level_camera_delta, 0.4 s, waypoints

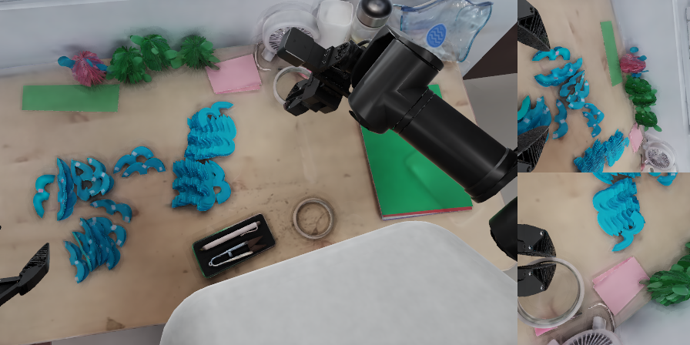R 64 845 373, -43 89 16, 35 -1 94, 7. L -421 780 91, 26 59 77, 95 1 -33, 92. Camera 920, 0 97 25, 100 0 0

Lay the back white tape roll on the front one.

R526491336500483501493
